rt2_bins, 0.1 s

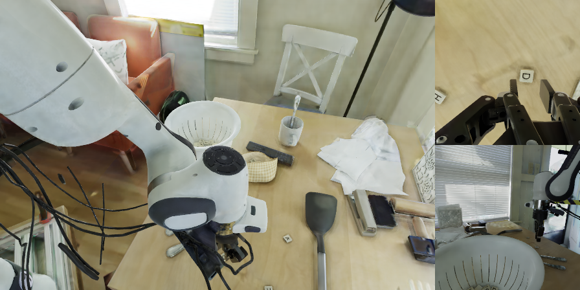R 461 -125 58, 0 -1 -100, -16 99 -1, 31. Camera 328 -348 688, 35 63 -70, 87 -50 -2

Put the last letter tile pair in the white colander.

0 128 128 128 128 128 128 168
